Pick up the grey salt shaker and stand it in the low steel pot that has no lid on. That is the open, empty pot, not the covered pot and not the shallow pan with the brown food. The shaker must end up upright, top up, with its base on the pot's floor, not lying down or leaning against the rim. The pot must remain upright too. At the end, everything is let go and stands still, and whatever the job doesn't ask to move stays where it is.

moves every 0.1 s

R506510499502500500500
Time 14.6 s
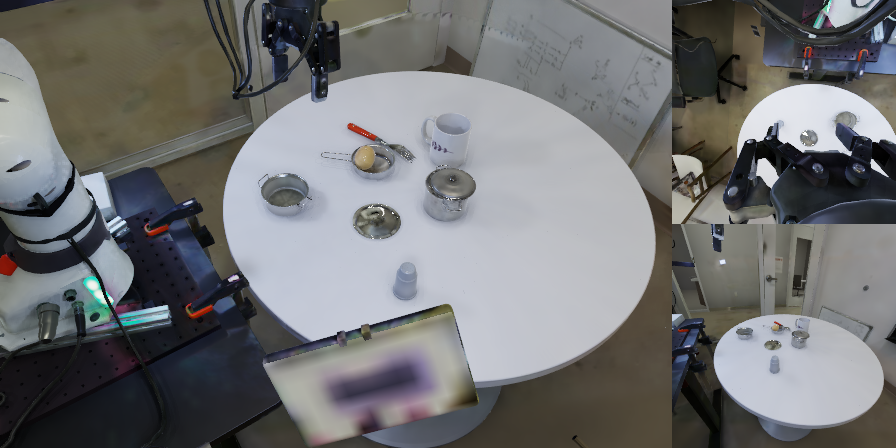C548 R489612408497596474439519577087e387518373

R512521498504500500500
R519533497505500499500
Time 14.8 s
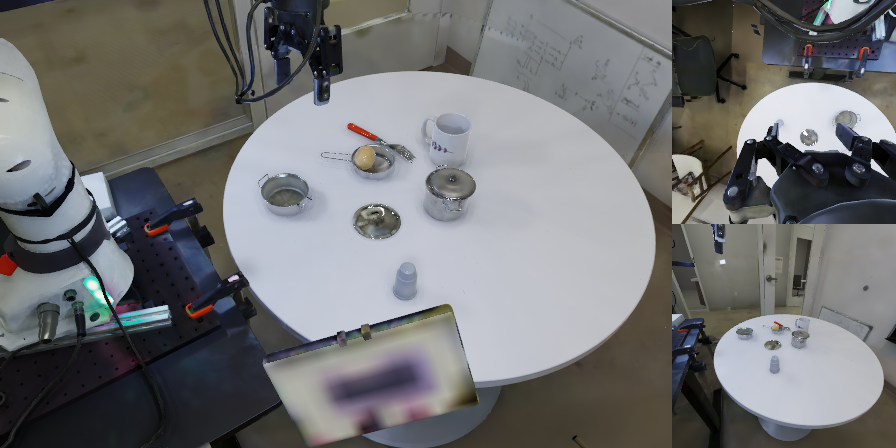C548 R490615408497597475439518577087e388517374

R523542495506499500500
R524544495506499500500
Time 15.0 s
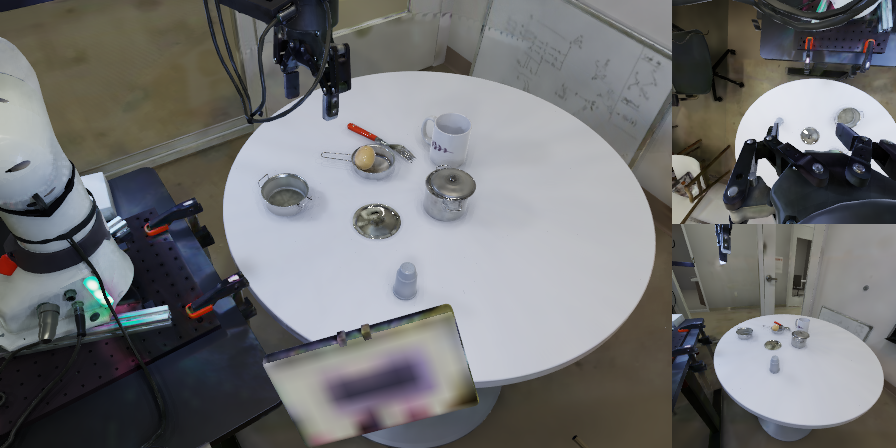C548 R493621408497598478439516578087e391517375

R526545495505499500500
R526545495505499500500
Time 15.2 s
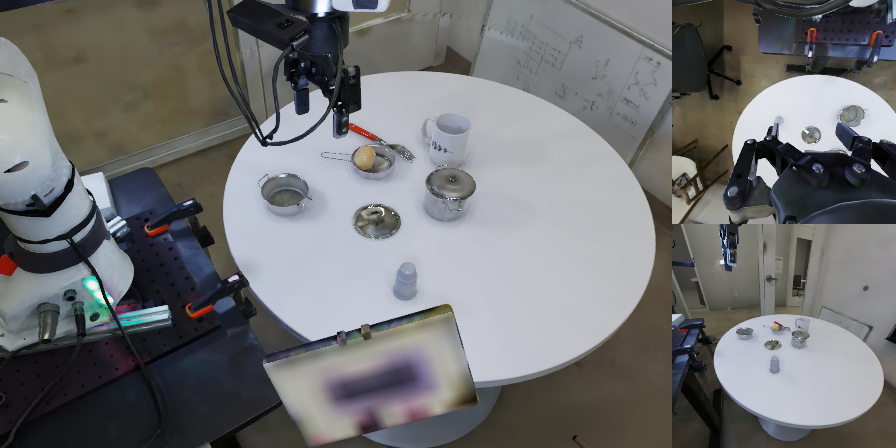C548 R497627407498598480439514578087e396516376

R526544496505498500500
R526544496505498500500
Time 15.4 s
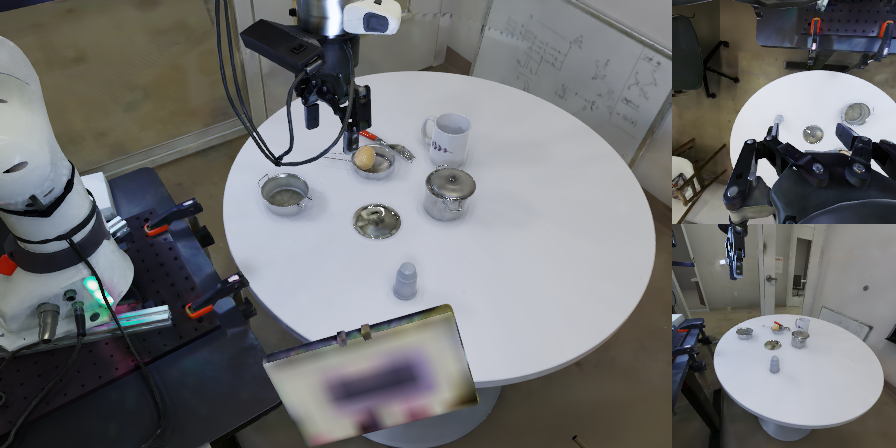C548 R500634406498598482439513578087e401516378

R527544496506499500500
R526543496506499500500
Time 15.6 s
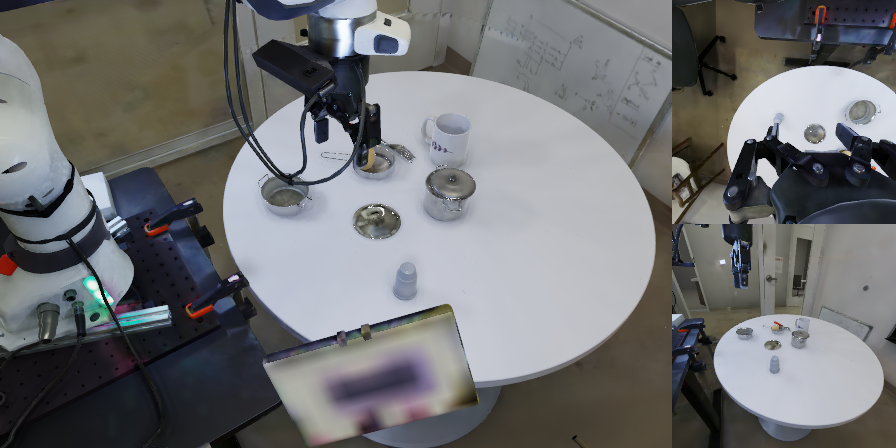C548 R504640406498599484439511578087e407516380

R527544496506499500500
R528544496505499500500
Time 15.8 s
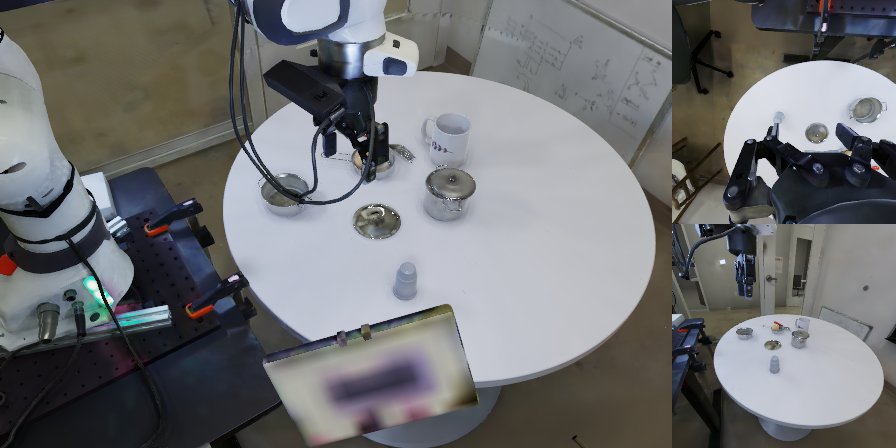C548 R507646405498599487439509579087e412517382

R528543497505499500500
R530543497505499499500
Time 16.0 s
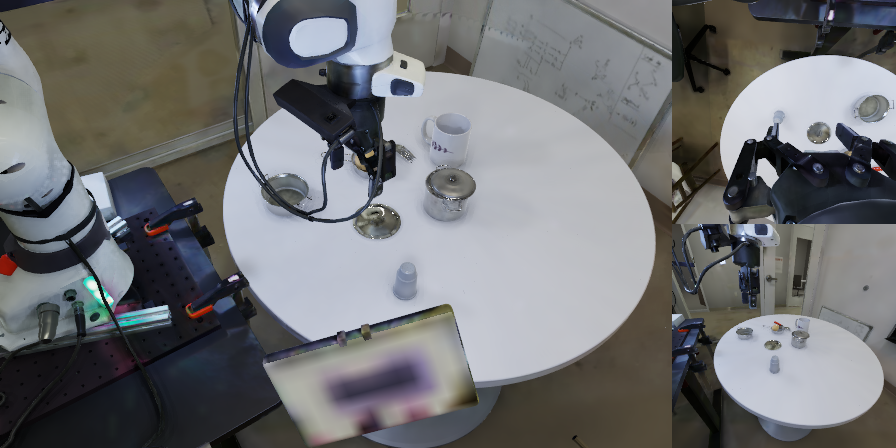C548 R509653405498599490439507579087e418518385

R532543496505499499500
R532543495505498499500
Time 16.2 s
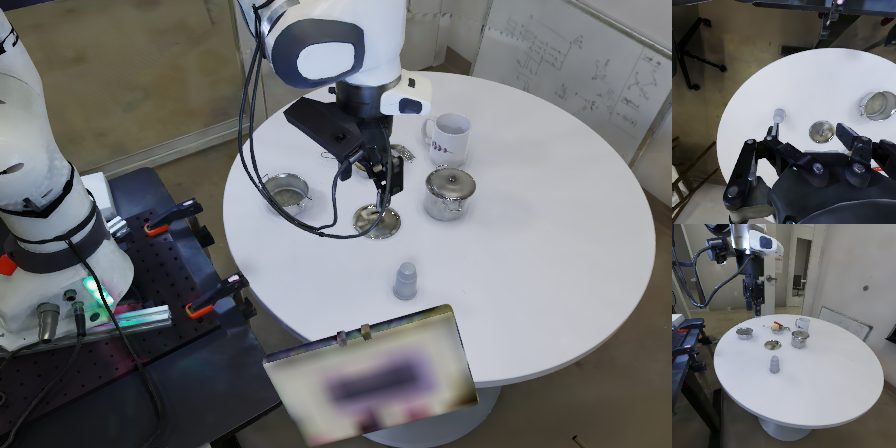C548 R513659404499600492439506579087e425519387

R533543495505498500500
R534544495505498500500
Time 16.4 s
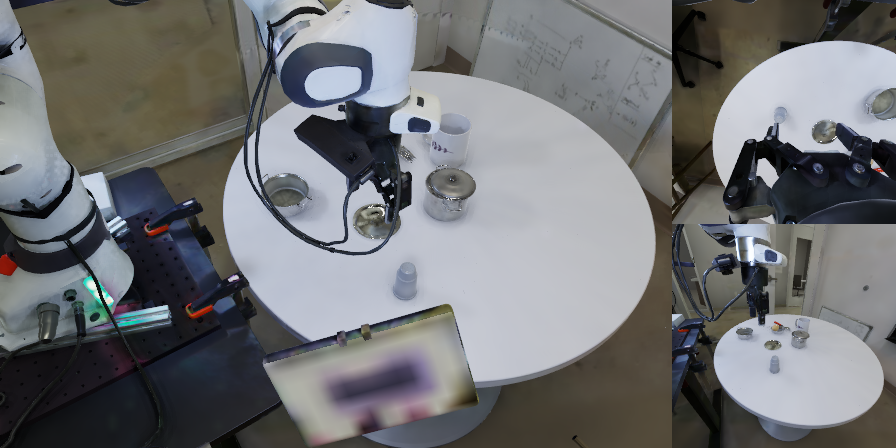C548 R516665404499600495439503579087e431522389

R534543495504499499500
R534543496504499499500
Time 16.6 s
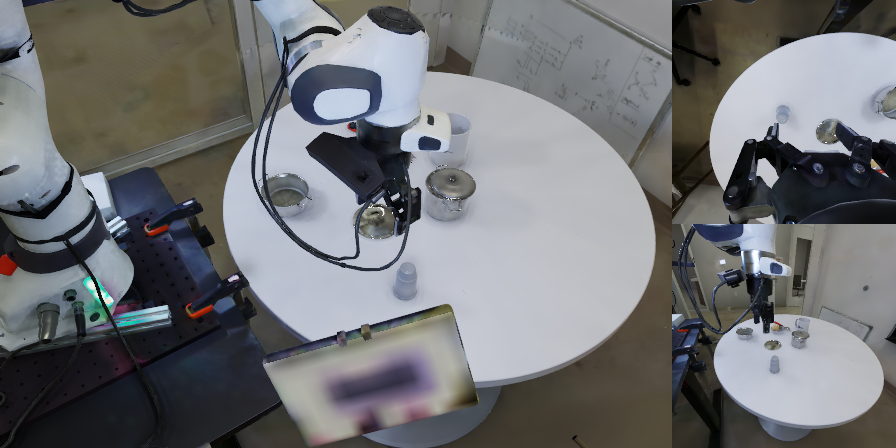C548 R520671402499600497439502579087e437525391

R532540497503499499500
R529535499503498499500
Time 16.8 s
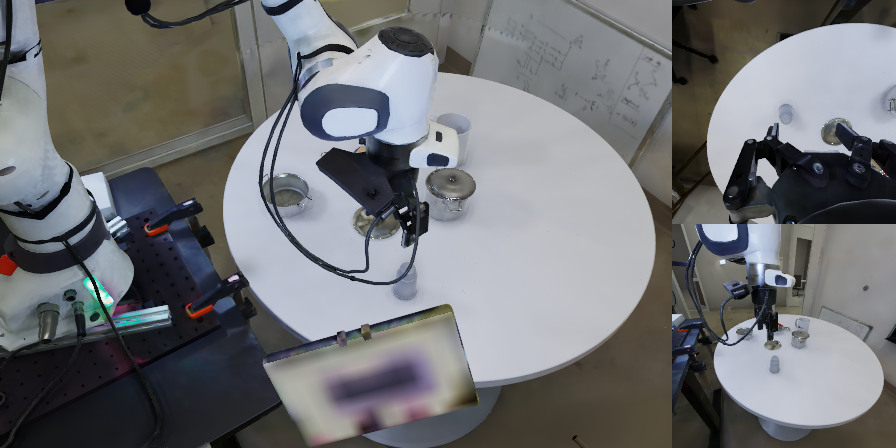C548 R523676402499600498439501579087e443528392

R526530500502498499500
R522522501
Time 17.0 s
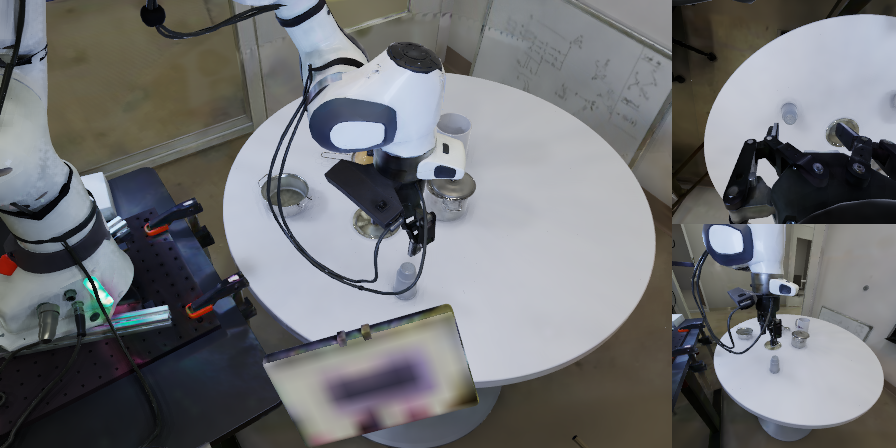C548 R526681401499600498438501579087e448531393

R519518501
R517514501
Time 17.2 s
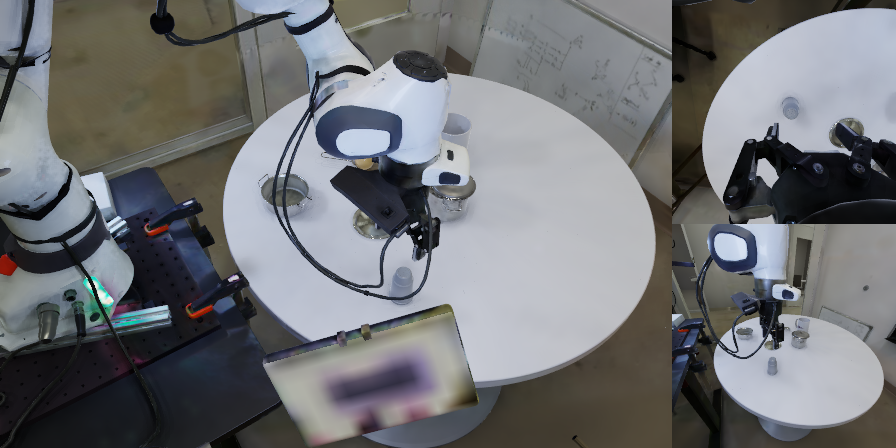C548 R528683401499600498438501578087e450533394

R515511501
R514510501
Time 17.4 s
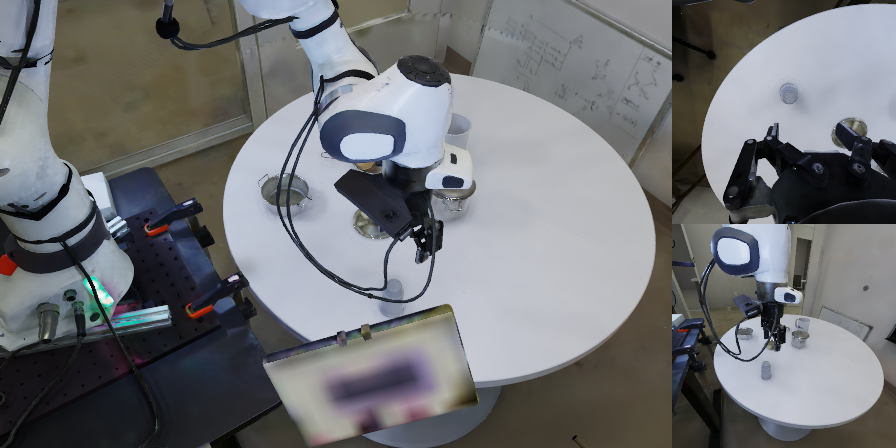C548 R529685401499600498438501578087e452534394

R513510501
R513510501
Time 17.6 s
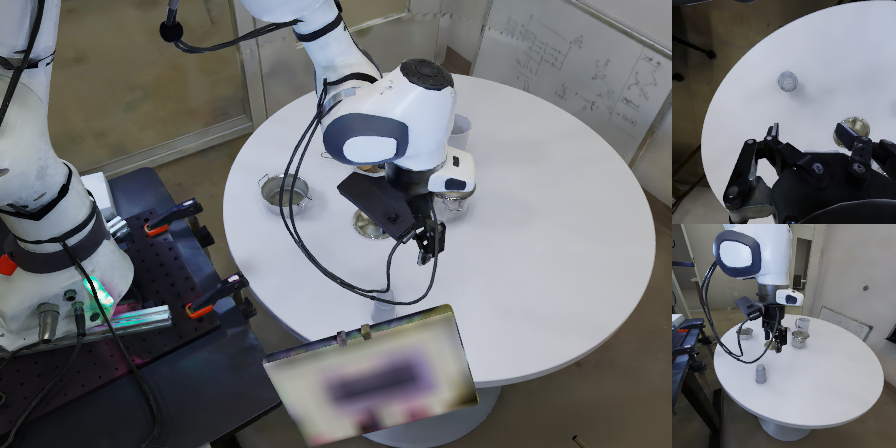C548 R530686401499600498438501578087e453535394

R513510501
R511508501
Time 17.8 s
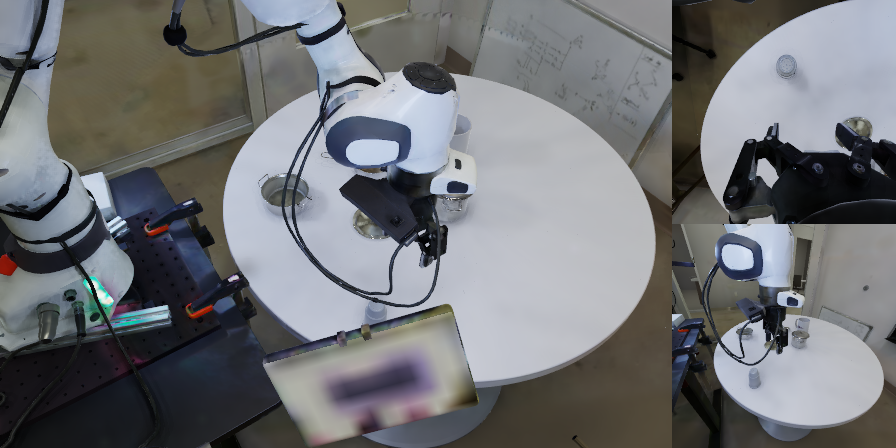C548 R531687401499600498438501578087e454536394

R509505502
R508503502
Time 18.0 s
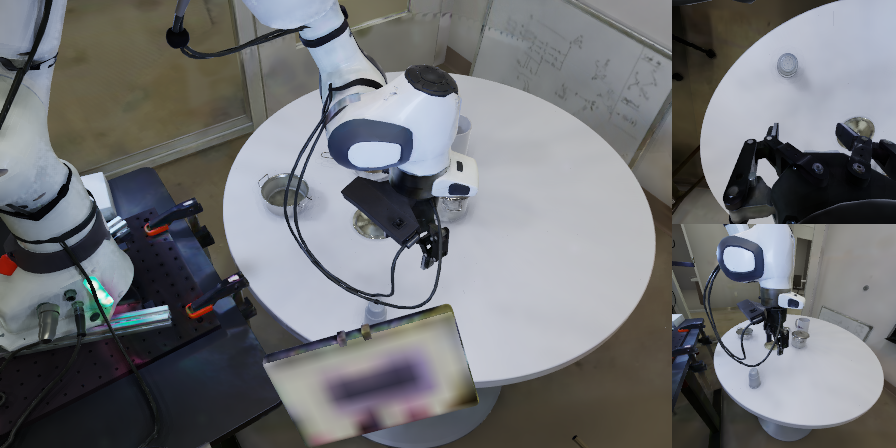C548 R531688401499600498438501578087e455537394

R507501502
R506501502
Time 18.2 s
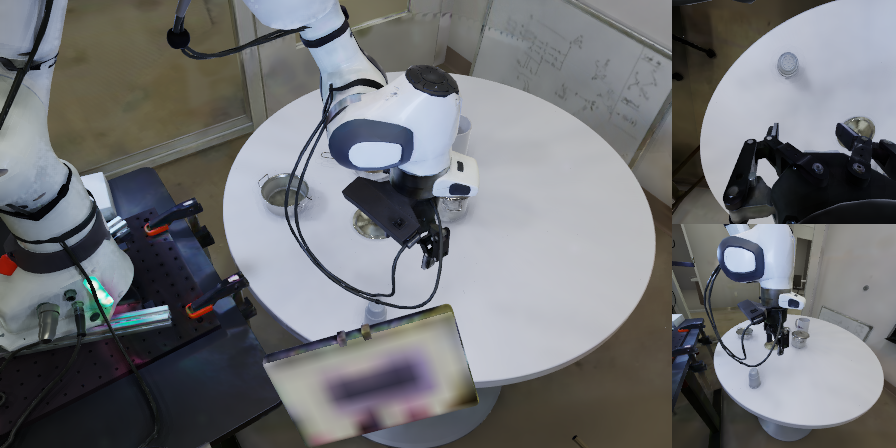C548 R532688401499600498438501578087e455537394

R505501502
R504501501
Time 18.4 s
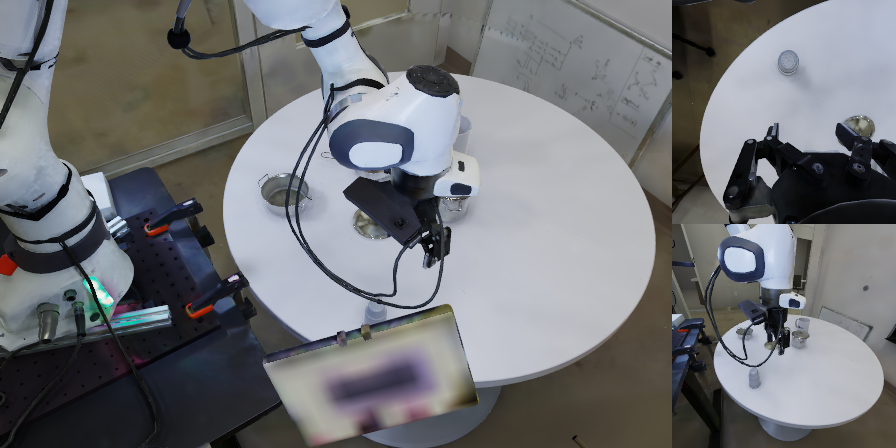C548 R532688401499600499438500578087e455537394

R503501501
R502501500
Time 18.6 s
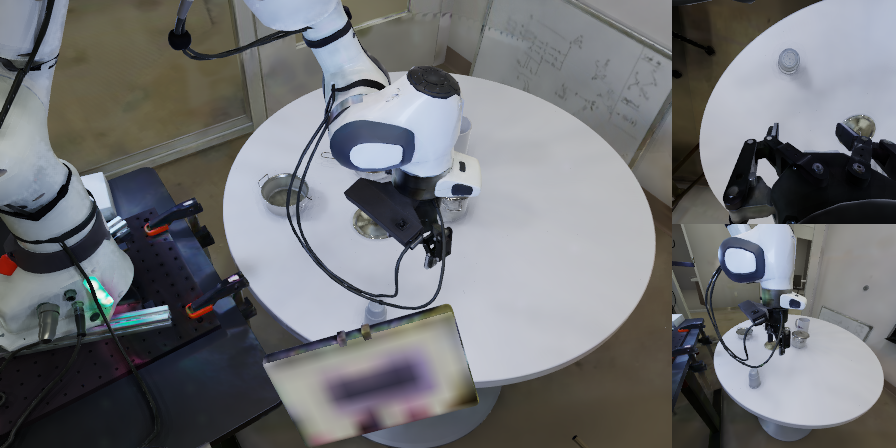C548 R533688401500600499437500578087e456537394

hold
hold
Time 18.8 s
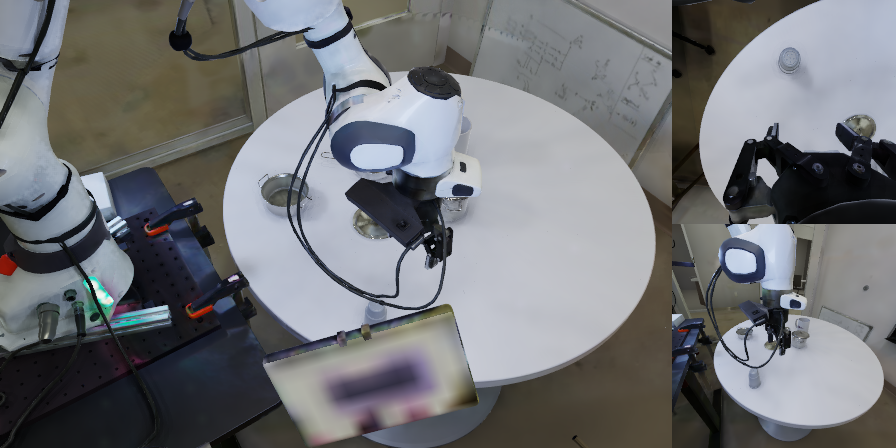C548 R533688401500600499437500578087e456538394

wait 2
R490501488
R482502476
R481502477
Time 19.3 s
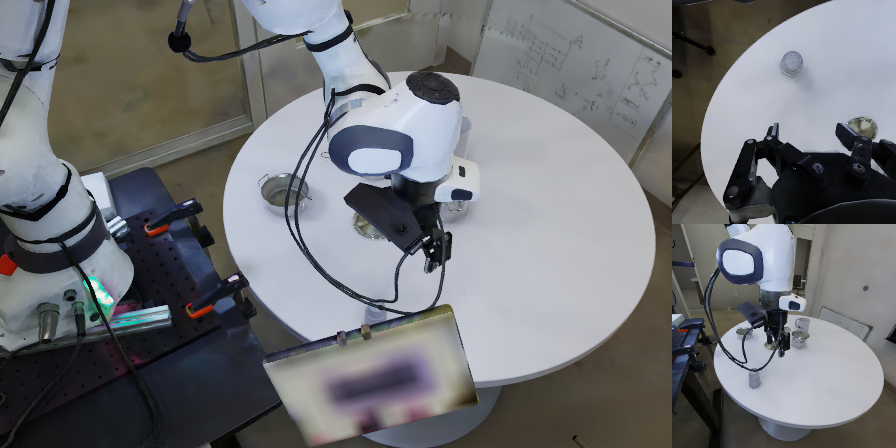C548 R532689398500600499437500578087e456538393

R475502471
R470500470
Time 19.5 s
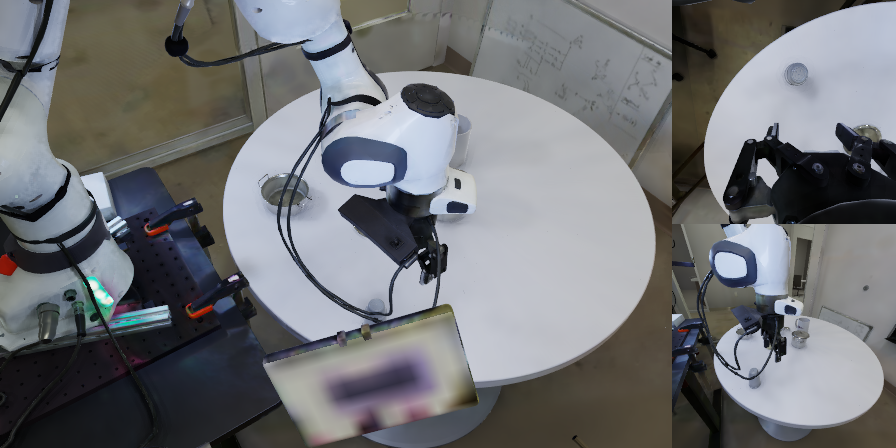C548 R530691394500600499437500578087e456538391

R472497475
R469497473
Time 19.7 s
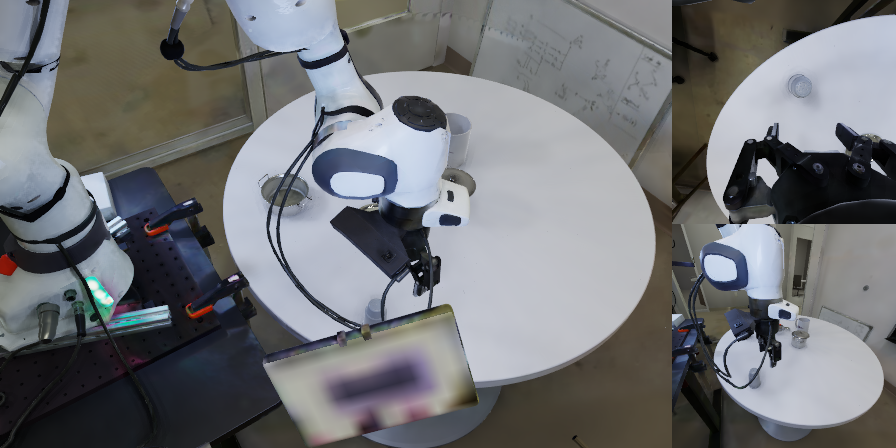C548 R527692389500600499437501578087e456537389

R468498471
R471497477
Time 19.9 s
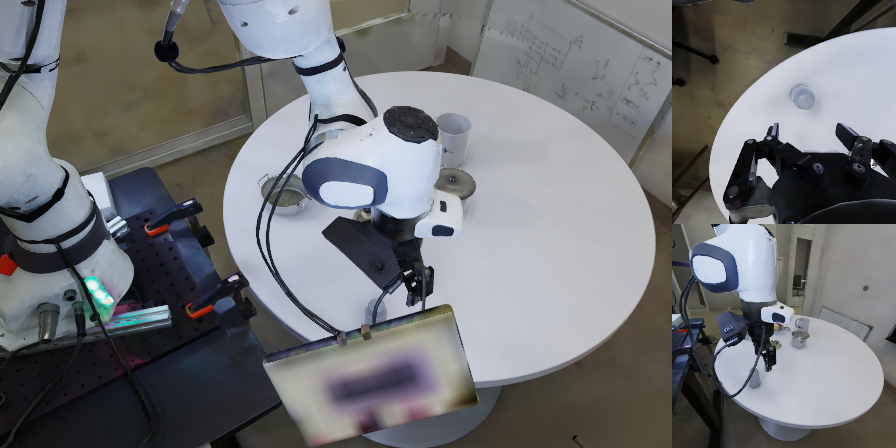C548 R524693384500600499437501578087e456537388

R476506483
R482511492
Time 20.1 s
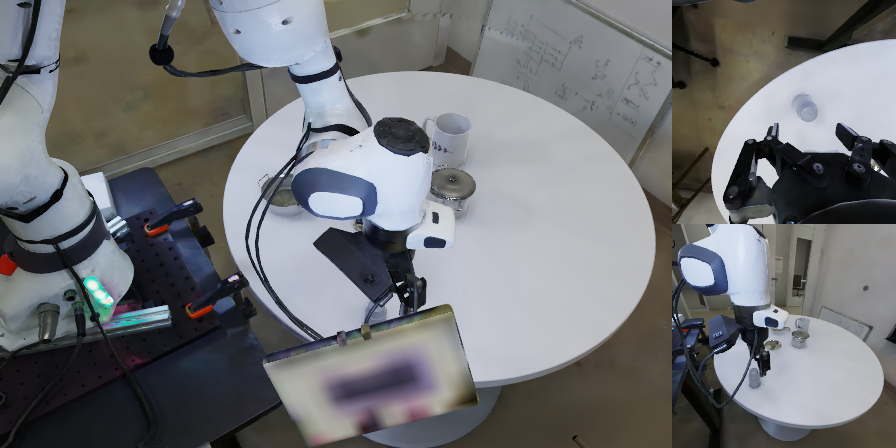C548 R521695381500600499438501578087e456537386

R487515497
R490518499
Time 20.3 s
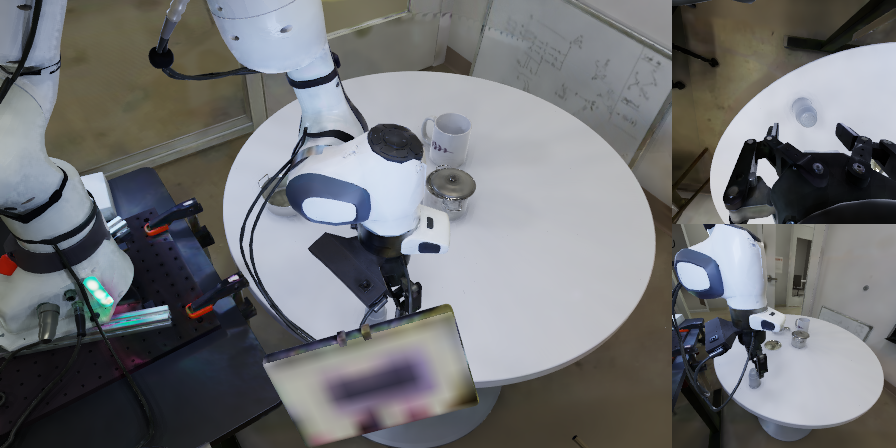C548 R520697381500600499437500578087e457537385

R492515499
R494514499
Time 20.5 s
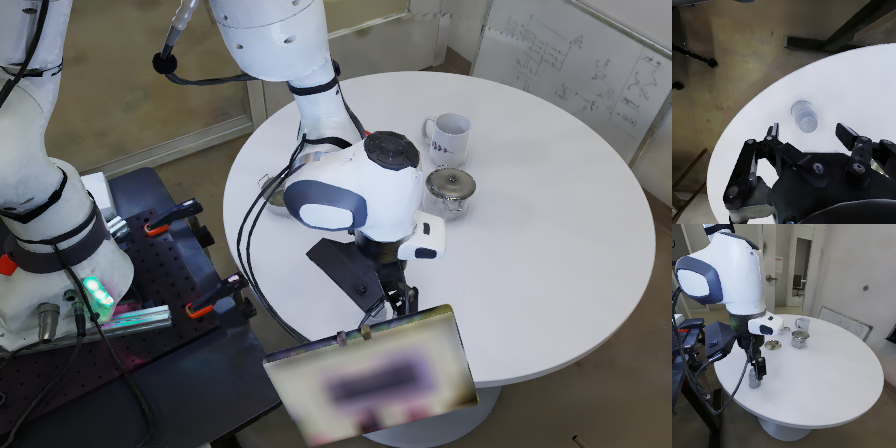C548 R519699381500600499437500578087e458539385

R496511499
R498510500
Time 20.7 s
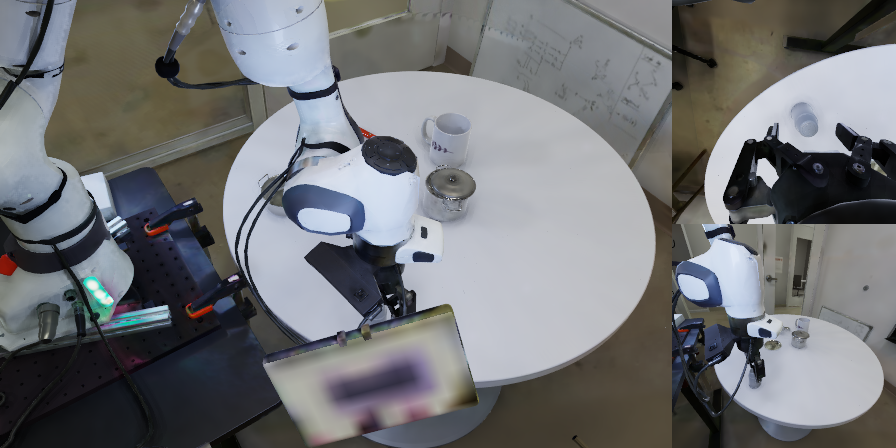C548 R518701380500600499437500578087e460540385

R499510500
R500510500
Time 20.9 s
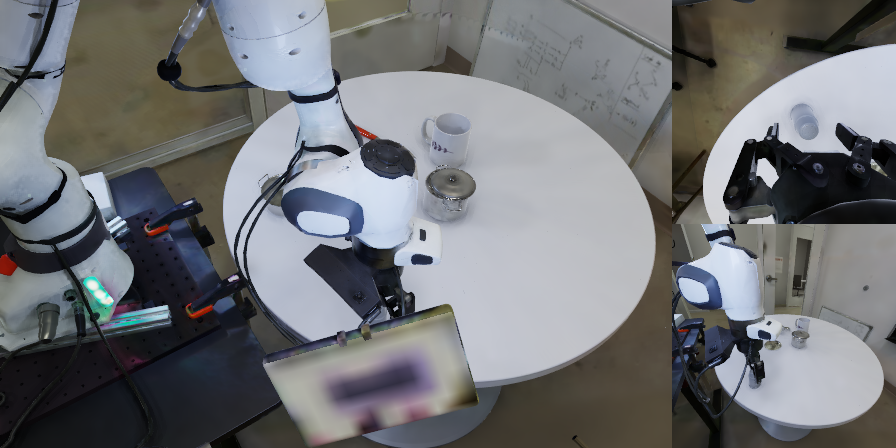C548 R518702380500600499437500578087e460541385

R500510500
R500508500
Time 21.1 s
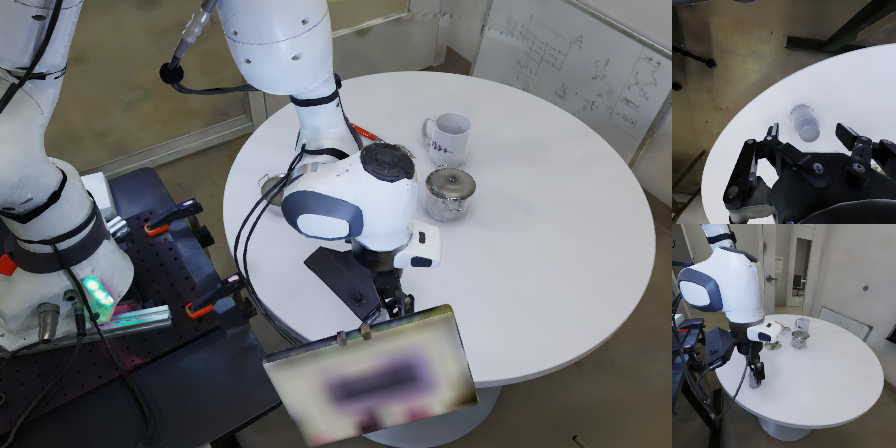C548 R518704380500600499437500578087e461542385

R501505500
R501503500
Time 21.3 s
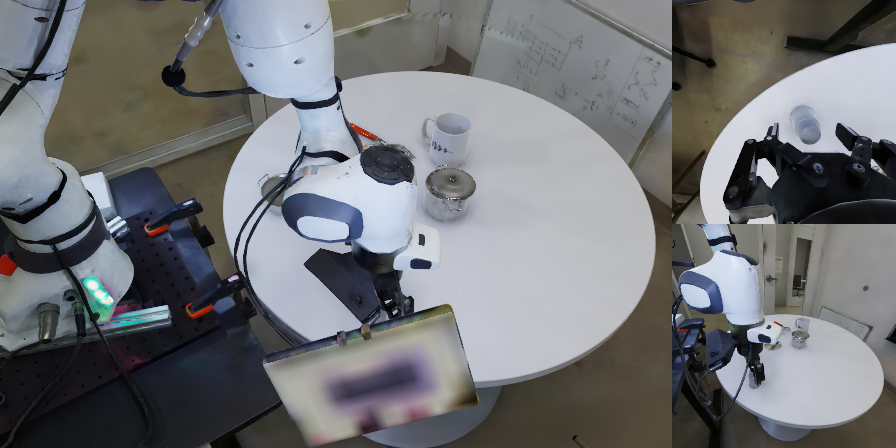C548 R518705380500600499437500578087e462543385

R501501500501500500460
R500500500501500500460
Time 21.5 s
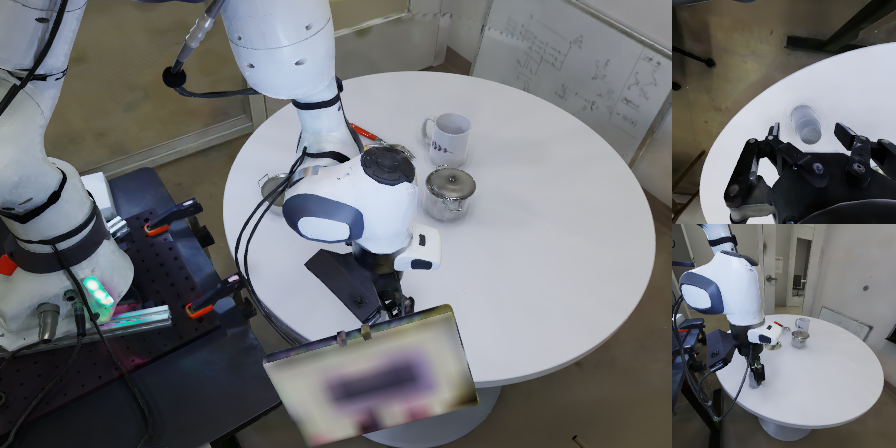C548 R518705381500600500437500578080e462543384

R500500500501500500460
R499500499500500500460
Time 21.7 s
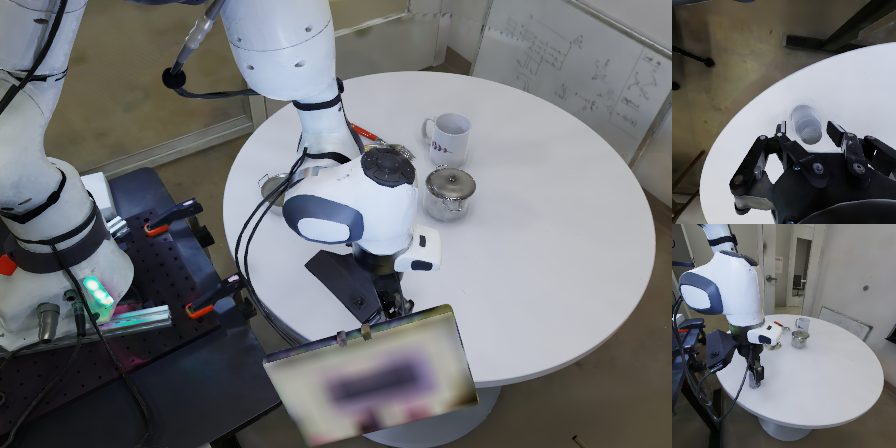C548 R518705380500600500437500578061e462543384

R500500500500500500460
R500500501500500500460
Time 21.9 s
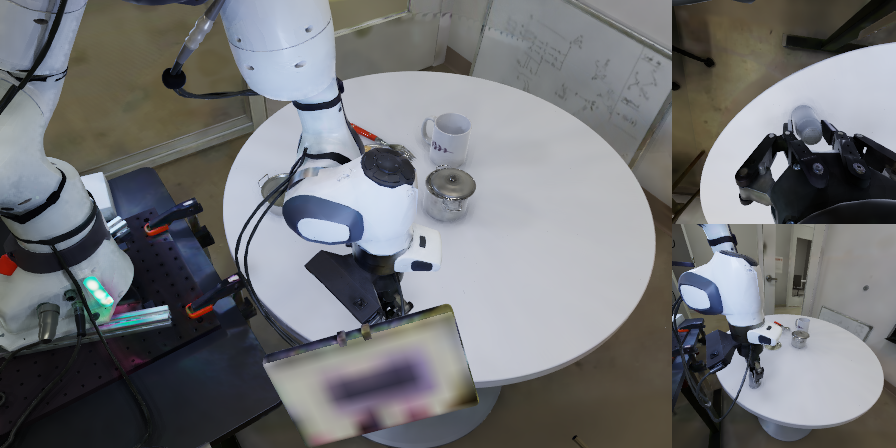C548 R518705380500600500437500578043e462543384

R500500501500500500460
R499500501500500500461
